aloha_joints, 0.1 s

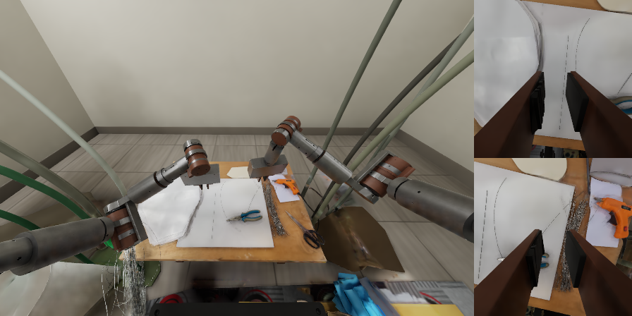R joints -25 79 46 -76 39 102 40, 682 -113 174, 33 8 -94, 22 -98 0, 22. L joints -136 -93 141 -92 -18 115 -73, 651 145 157, 32 4 -95, 11 -99 0, 20. Torso joints 0. Base. Camera 152 2 699, 79 0 -61, 0 -100 0
[-2.366, -1.624, 2.461, -1.612, -0.316, 2.005, -1.276, 0.28, -0.437, 1.380, 0.799, -1.321, 0.678, 1.778, 0.697, 0.31, 0.000, 0.000, 0.000, 0.000]

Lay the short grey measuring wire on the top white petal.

[-2.302, -1.697, 2.375, -1.449, -0.342, 1.946, -1.155, 0.28, -0.437, 1.380, 0.799, -1.321, 0.678, 1.778, 0.697, 0.28, 0.000, 0.000, 0.000, 0.000]
